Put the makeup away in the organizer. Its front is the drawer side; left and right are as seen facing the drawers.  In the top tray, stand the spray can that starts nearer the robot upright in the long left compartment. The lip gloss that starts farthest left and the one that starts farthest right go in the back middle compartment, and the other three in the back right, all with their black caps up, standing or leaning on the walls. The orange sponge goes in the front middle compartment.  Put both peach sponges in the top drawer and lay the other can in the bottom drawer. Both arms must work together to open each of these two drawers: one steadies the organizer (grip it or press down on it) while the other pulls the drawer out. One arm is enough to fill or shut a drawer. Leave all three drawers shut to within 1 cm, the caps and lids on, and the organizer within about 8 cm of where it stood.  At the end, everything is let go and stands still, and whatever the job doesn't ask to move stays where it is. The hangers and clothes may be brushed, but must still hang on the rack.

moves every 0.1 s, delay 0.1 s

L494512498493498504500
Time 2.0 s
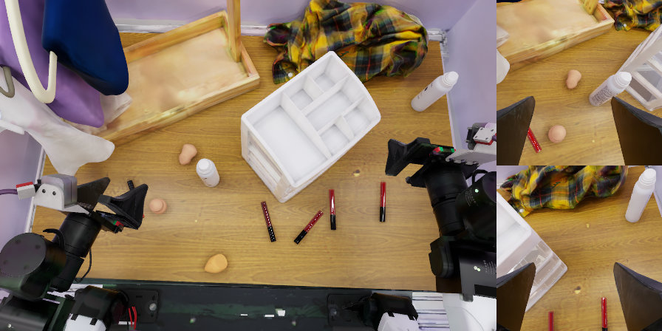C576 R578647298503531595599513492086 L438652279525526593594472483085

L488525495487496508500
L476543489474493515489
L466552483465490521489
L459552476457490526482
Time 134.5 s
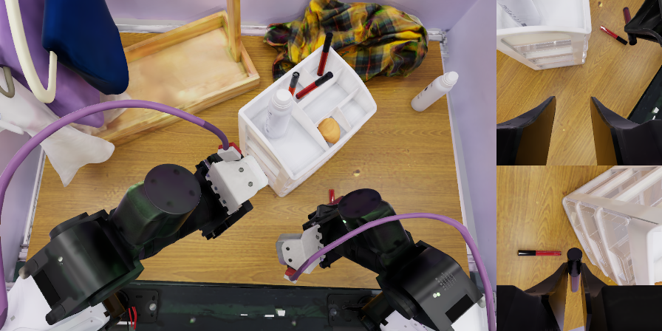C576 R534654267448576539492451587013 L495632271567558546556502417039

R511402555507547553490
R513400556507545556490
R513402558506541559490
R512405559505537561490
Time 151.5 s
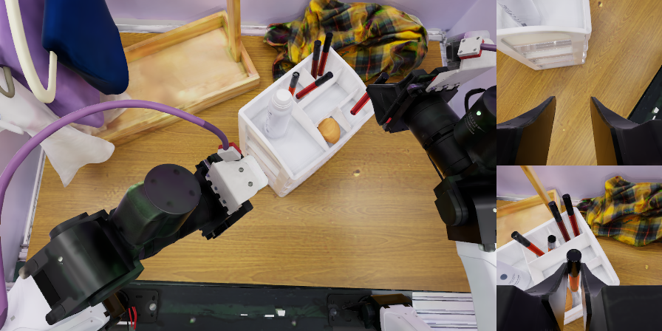C576 R550619314468525591594522527013 L495632271567558546556502417039

R497475506511499502490
R497484504507499501490
R498491503505499501490
R498495501
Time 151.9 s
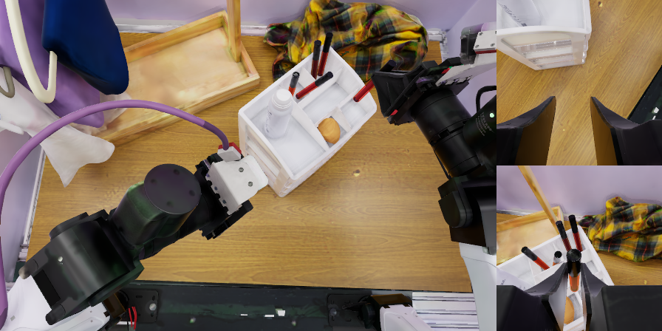C576 R550614316467516593593521529013 L495632271567558546556502417039

R499498500
R499502500
R499504499
R500504499
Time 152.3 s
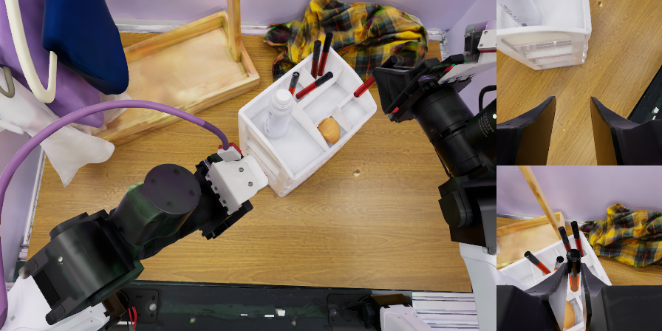C576 R549612316467514593593521530013 L495632271567558546556502417039

R500504499
R500504499
R500504499
R500504499
R500504499
R499503505
R497502510500501500490
R492502524
R487501537
R484495548
R484489552504502500490
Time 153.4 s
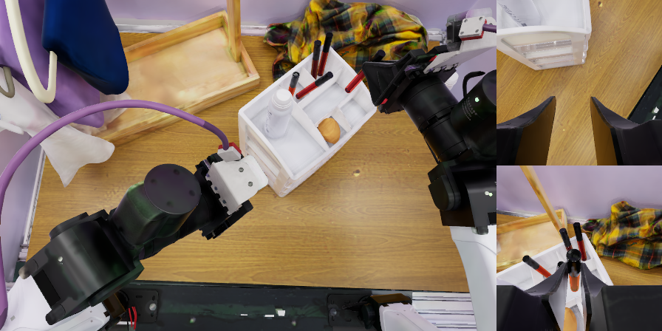C576 R545616325464518592592522532013 L495632271567558546556502417039

R488490543507502501490
R492495533510503501490
R498516518508503501490
R501534511506503501490
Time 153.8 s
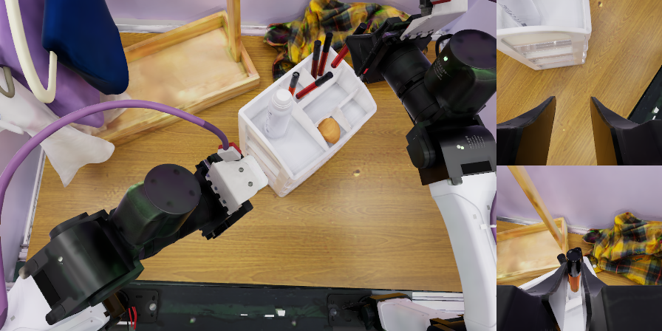C576 R541617335464513592592521533013 L495632271567558546556502417039

R503548505501503500490
R504540502501503500490
R504517501504502500490
R504506501505502500490
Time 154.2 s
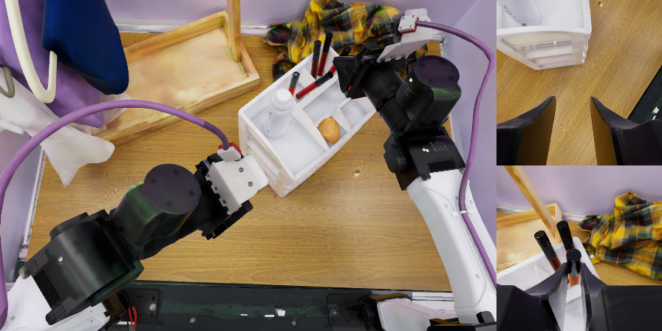C576 R541637336464520591592522531013 L495632271567558546556502417039

R504496501505502500490
R504495500503502500490
R504496499502502500514
R504496499502502500510
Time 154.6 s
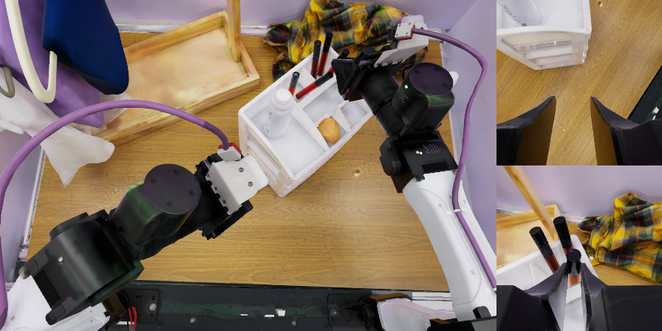C576 R540637336464517592592521532013 L495632271567558546556502417039

R504496499502502500509
R504496499
R504496499
R504496500
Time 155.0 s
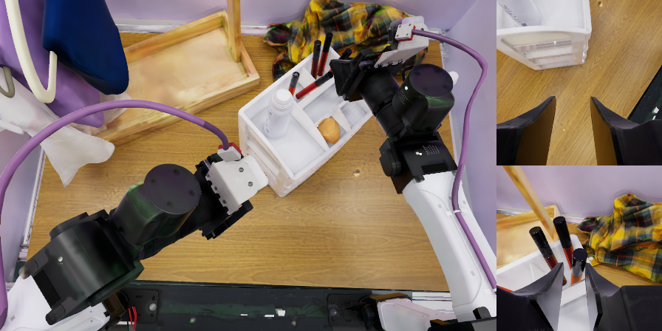C576 R541637336465516592593521531023 L495632271567558546556502417039

R503497500
R502500501
hold
hold
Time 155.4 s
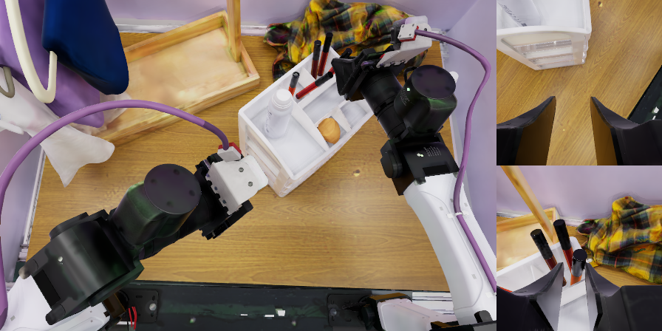C576 R541636336466515593593521531023 L495632271567558546556502417039

hold
R501502496498500499500 L506498505500499500500
R502503491497499499500 L512496509501497499500
R504496484499497499500 L529494520502495498500
R506489478501496500500 L543492529502494496500
R511482472506493499500 L563490537503493493500
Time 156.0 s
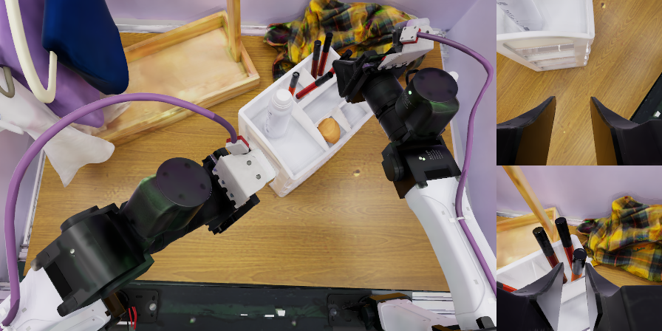C576 R542634333465514593593521531023 L500633276565559548558502419039

R517478469510490499500 L574491541504492492500
R529487468514489496500 L574497537504492492500
R538493469518488494500 L569501532504493492500
R541509471518488490507 L550510524502495495500
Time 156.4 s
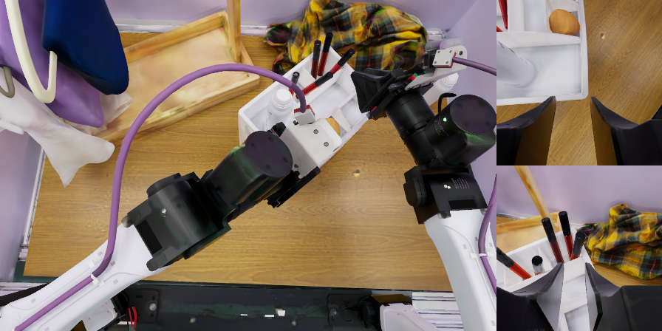C576 R552630322462504592591516537023 L522636286564556552562501422039

R538518472517488488507 L536515518500496498500
R527529473515487487509 L522515513500497500500
R520537474513486486500 L515513509499498500500
R511546476510486487506 L511511506500498500500
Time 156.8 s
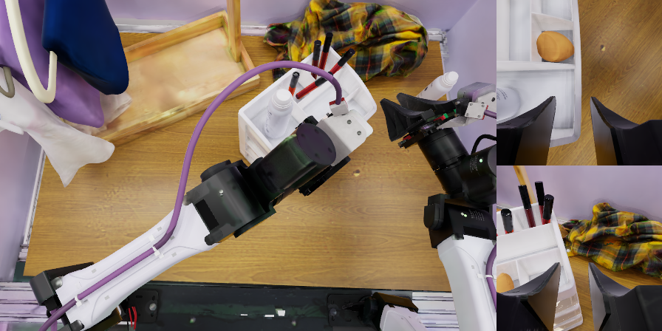C576 R566640313457498590590504543033 L530644291562559553564502423039

R507551477508486487500 L511508505500499500500
R499555479505485489507 L511509505500499500500
R495559481502485490505 L511511505499499500500
R489561481500485492500 L510512505499499500500
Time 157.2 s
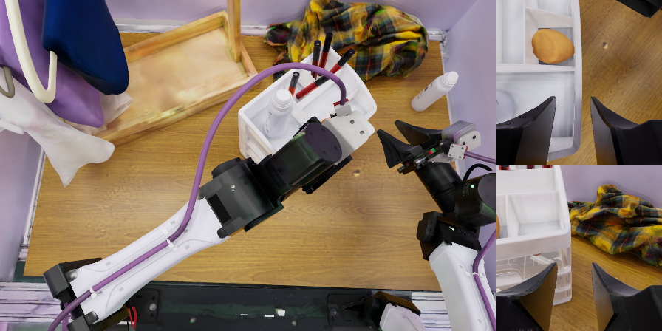C576 R568658306448500585585495552040 L532648292560561552564502423039

R485561479499485493500 L510511505499499500500
R485558478499486494500 L510510505500499500500
R486556479498488495500 L510510505500499500500
R485551481498489497500 L508504504
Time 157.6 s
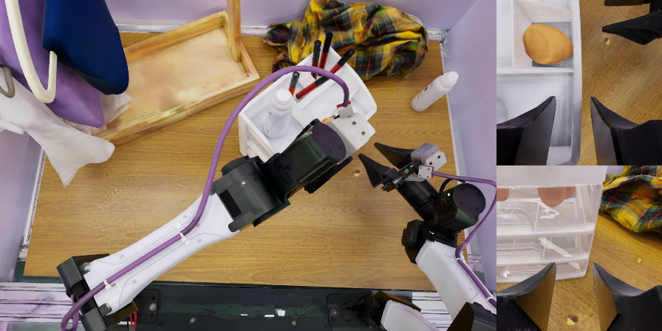C576 R564677299439506579579495561040 L533653292558564551564502423039

R483548483497490498500 L507499503
R480541490497490499500 L506496503
R478536497497490500500 L506495503
R475529502497490500500 L506495502501499498462
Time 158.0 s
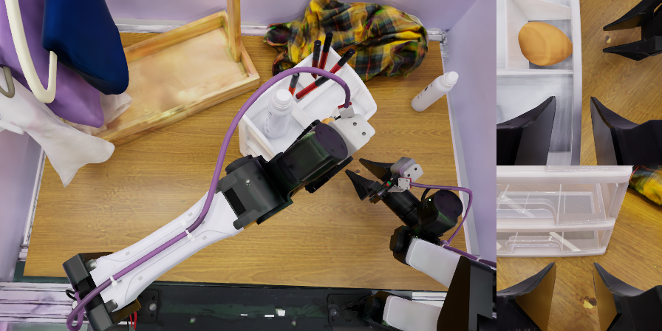C576 R560691296434511575575499566040 L533654293558564551564503423039

R476526504497491501500 L506495502501499498462
R481517506498492500500 L505496502501499498476
R485512510500494500500 L503496503501499499492
R492506510500496500500 L502496503501499499492
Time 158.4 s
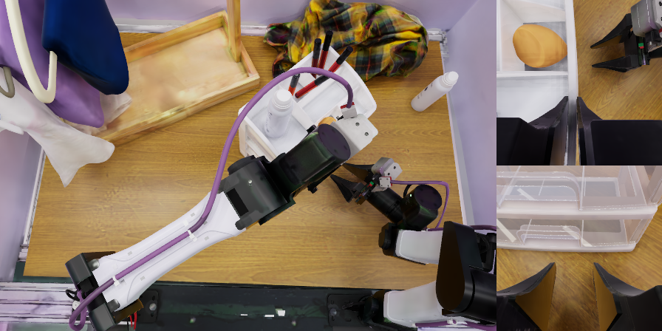C576 R554698295428513569569502572040 L534654292558564550564502423009

R495504507 L501496503501499499492
R498503505 L500497503
R498503504 L500497503501498499492
R498503504 L501498506501497500492
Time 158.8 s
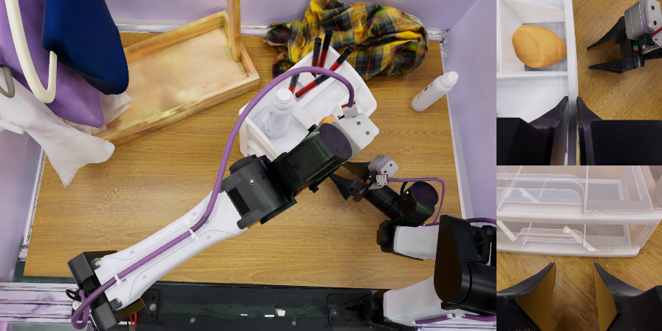C576 R553699296428512568569501573040 L535654293558564551564502424008

R498503504 L503499509500495500492
R498504503 L504499513500494500492
R497505500 L505499513500494500492
R497505498 L505499515500494501492
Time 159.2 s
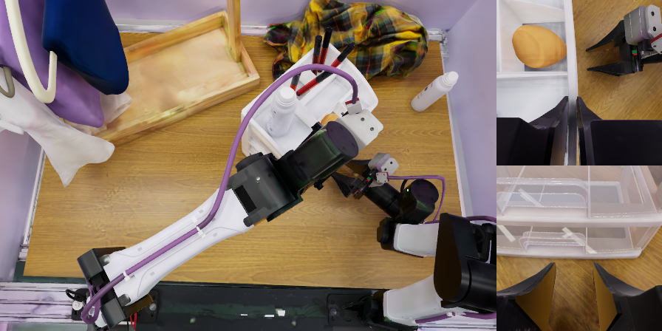C576 R553699298428512568569501573040 L537654295556564553567502426008

R498503498 L505500515500494501492
R499502498 L504499515501494501492
L503499513501495500492
L501498511501496500492
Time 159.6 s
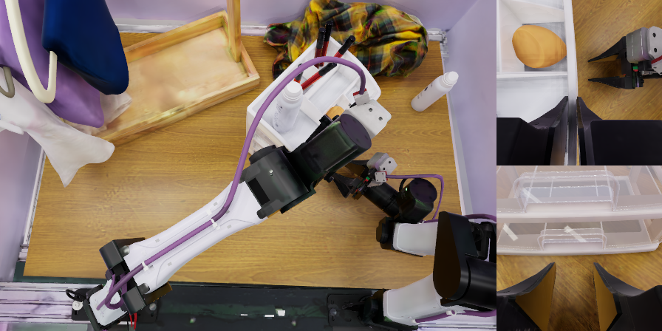C576 R553699298427513567568502573040 L540654299554563556571502430008

L500497509
L499497507
L497497505
L496497504
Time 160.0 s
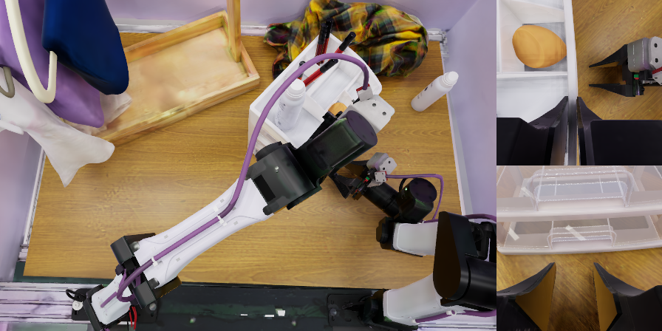C576 R552699297427513567568503573040 L541654300553563557573502431008

L496497504
L496497504
L496497504
L496498503
L496498503
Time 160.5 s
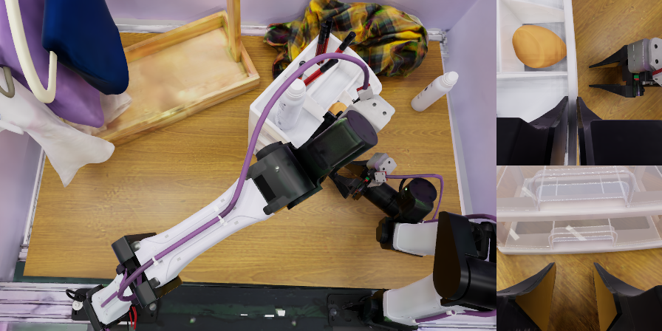C576 R552699297427513567568503574040 L541654300553563557573502431008

L496498503
L496498503
L496498503
L497498503
L497498503
L497498503
L497498502
L498498502
L499498500
L500498498
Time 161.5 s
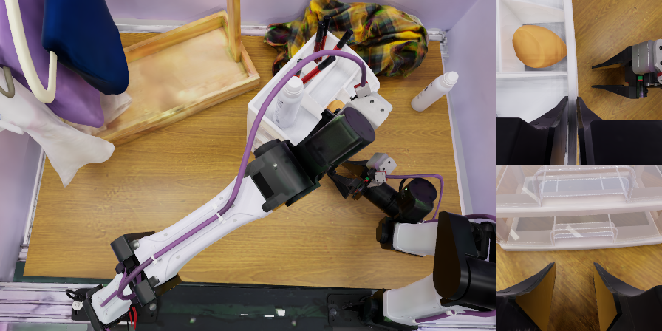C576 R552699297427513567568503574040 L540654301552563557573502432008

L501498498
L501498498
L501498498
L501498498
L501498498
L501498498
L501498498
R500500502 L500499499
R499500504 L500500500
R498501508
R496502512
R493503516500499500500
R492504519
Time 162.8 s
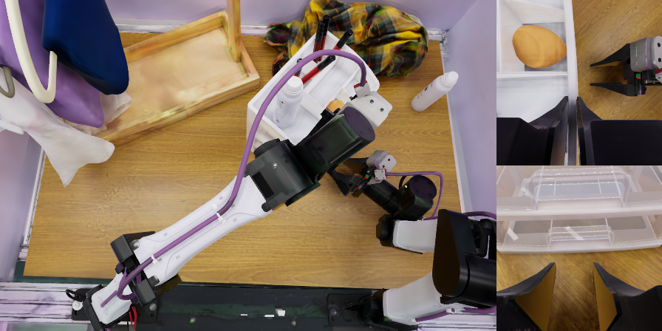C576 R552699300426512566567501575040 L540654301552563557573502432008

R491504518
R490505515
R490505510
R492504509
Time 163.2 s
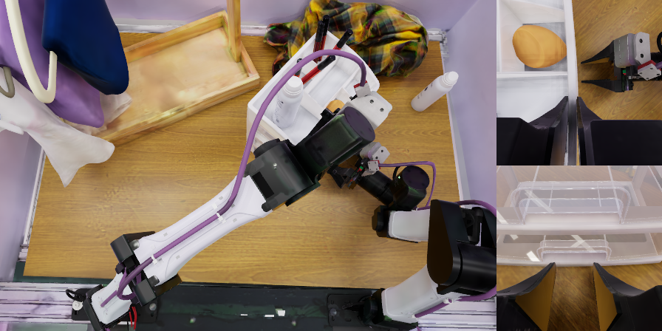C576 R548700304425512565565500576040 L540654301552563557573502432008

R495502509
R495501509500502501500
R495502509
R494502508
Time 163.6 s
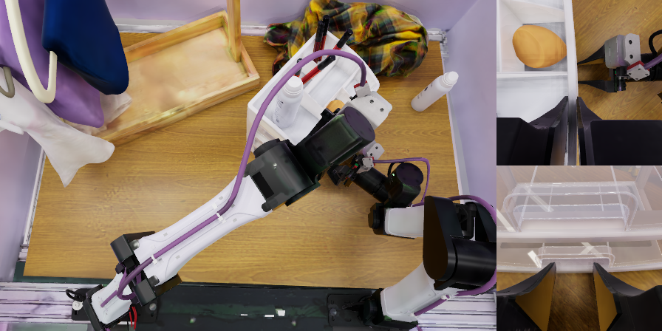C576 R547701306425512565565501576040 L540654301552563557573502432008

R495503508
R495503507
R496504506
R497504505
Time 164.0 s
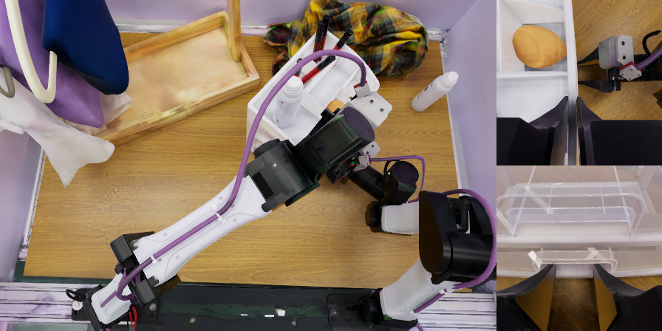C576 R545702307424512564565500576040 L540654301552563557573502432008

R498504503
R499504503
R499504502
R499504502
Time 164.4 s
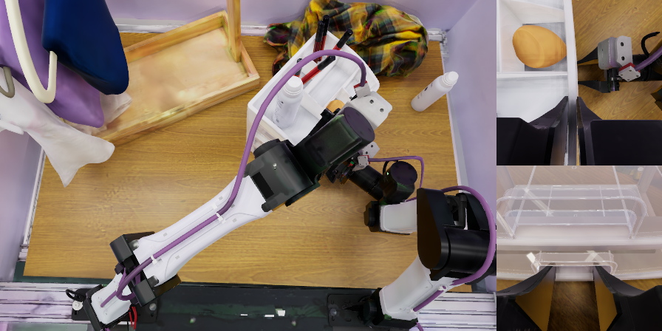C576 R545702307424511565565500576040 L540654301552563557573502432008

R499504502
R499504501
R499504501
R499504501
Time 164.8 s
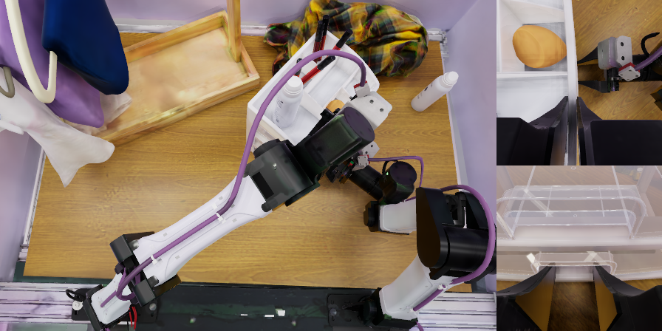C576 R545702308425511565565500576040 L540654302552563558573502432008

R499504500
R500504500
R500504499 L501501498
R500504499 L501501498
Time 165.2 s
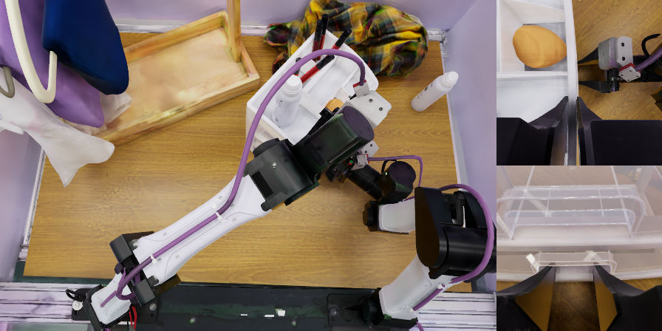C576 R545702308425511565566500575041 L540654302552563558573502432008

R500504499 L501501498
R500502499498500500537 L501500499
R500499500498500500537 L500500500
R500499494498497500526
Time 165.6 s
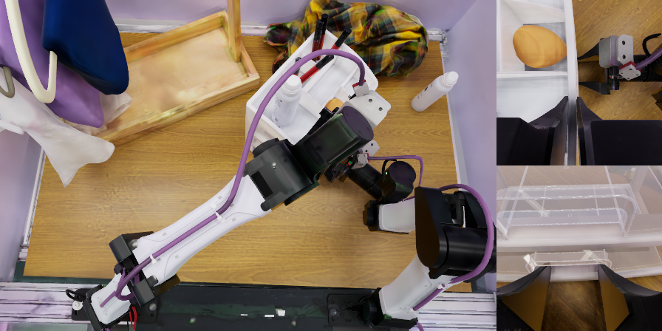C576 R544702308425511566566501575065 L539654303551563558574503433009

R504499492499497500512 L502500498
R511499484499496500512 L503500497
R518499476499495500512 L503500498
R528501465499494500512 L502500498
R535502458498495500512 L502500498
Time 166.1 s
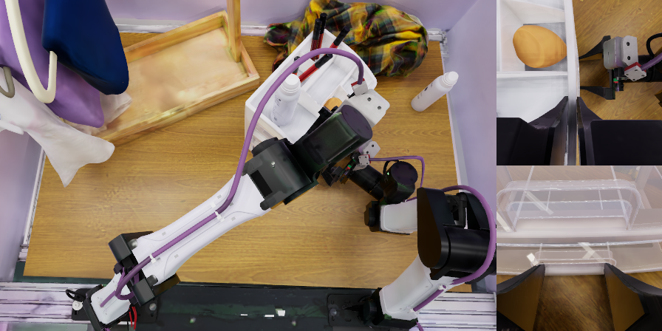C576 R548702306424511565565501576065 L539654303551563558574503433009

R536503454497495501512 L502500498
R535505452496495501512 L502500498
R533504456496497502512
R532503459497499502512
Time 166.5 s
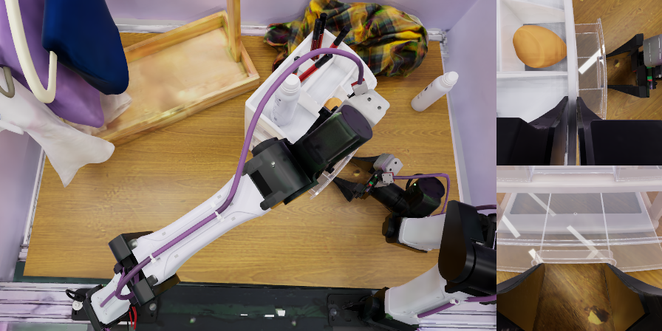C576 R560702295424512564564500577065 L539654303551563558574503433009

R525501468498500502511
R520499476498501502511
R513498483499501502511
R509498488500501502511
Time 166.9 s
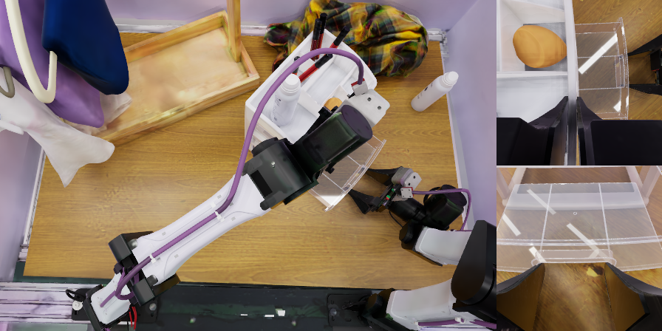C576 R567702289425512565565501576066 L539654303551563558574503433009

R506498491500501501511
R504498493500500501511
R503497494500500501511
R503497495500500501511
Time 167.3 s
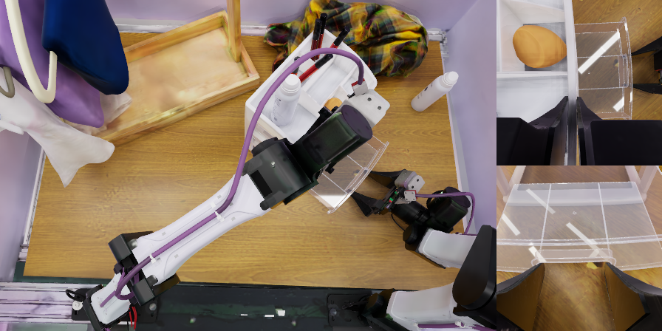C576 R568702288425512565565501576066 L539654302551563558574503432009

R503497495500501501511
R503497495500501501511
R502497495500501501511
R501498496500501501511
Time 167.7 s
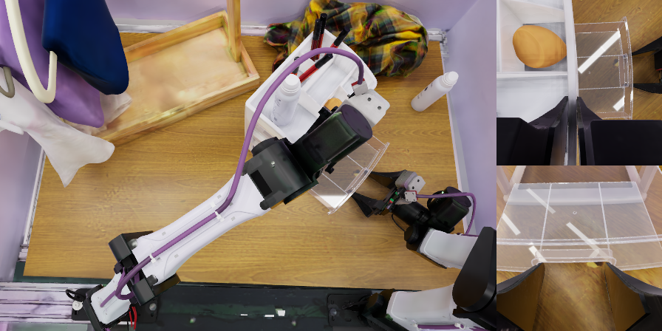C576 R568702288425512565565501576066 L539654302551563558573502432008

R501498497500500501511
R500498498500500501511
R499498499501500501511
R499498499501499501511
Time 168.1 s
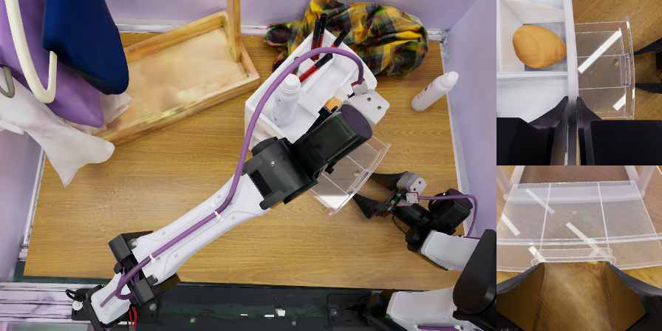C576 R569702287425512565566501575066 L539654302551563558573502432008

R499498500501499501511
R499498501501499501511
R499498501501499501511
R499498501501499501511
